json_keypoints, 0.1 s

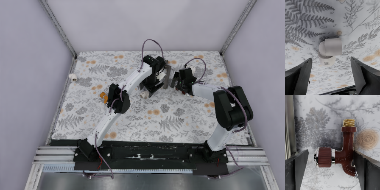R 423 -204 35, 69 -5 -72, -23 -96 -15, 85. L 372 14 52, 2 0 -100, -74 -68 -1, 72. Camera -108 17 853, 49 2 -87, 1 -100 -2
{"right": {"points": [339.9, -197.8, 121.7, 434.7, -153.7, 42.9, 410.9, -254.8, 27.6]}, "left": {"points": [369.7, 14.8, 172.3, 338.0, -17.0, 51.8, 406.1, 45.4, 52.8]}}

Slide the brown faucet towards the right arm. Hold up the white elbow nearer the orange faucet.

{"right": {"points": [336.7, -201.2, 111.9, 432.0, -158.8, 32.7, 406.8, -259.6, 17.9]}, "left": {"points": [371.6, 17.9, 149.6, 337.4, -12.2, 29.4, 403.6, 51.8, 29.8]}}
